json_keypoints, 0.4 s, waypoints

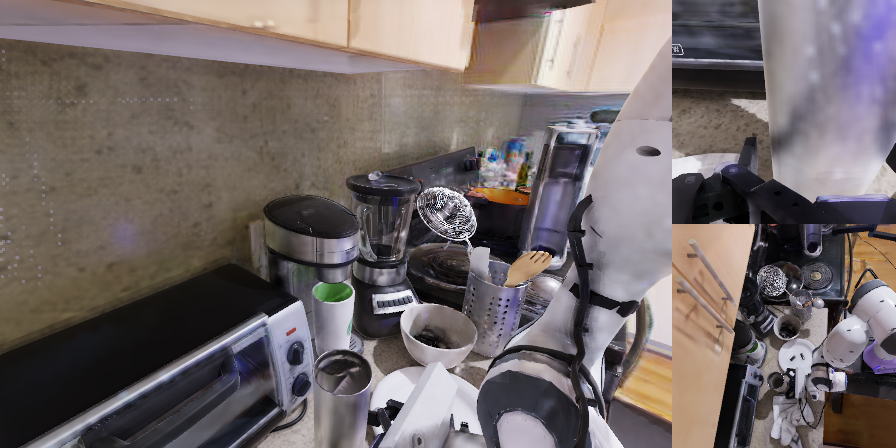R 499 233 62, 91 12 -41, 13 -99 -2, 87. Camera 281 488 524, 63 -69 -36, -74 -68 1
{"arm": {"points": [390.0, 218.6, 110.3, 491.9, 286.3, 62.5, 505.4, 180.5, 60.6]}}

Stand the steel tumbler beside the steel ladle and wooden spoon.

{"arm": {"points": [403.2, 215.0, 104.5, 502.8, 282.3, 53.8, 518.4, 180.8, 53.6]}}
